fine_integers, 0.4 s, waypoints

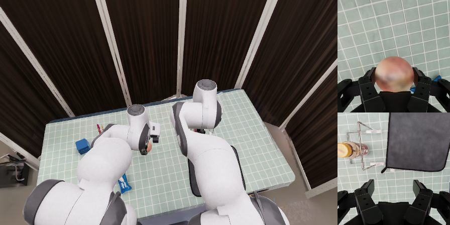R 388 -165 274, 0 0 -100, -100 -4 0, 68. L 370 100 169, -2 -2 -100, -100 10 1, 60. Camera -109 8 1160, 57 -4 -82, -8 -100 -1
38790,-16513,27354,22648,-21734,-1,6809,36964,10006,16891,20976,-23085,17,6050

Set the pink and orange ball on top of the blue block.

41022,-17302,26962,20470,-23800,2,6808,33976,26794,20286,18429,-25425,25,2066
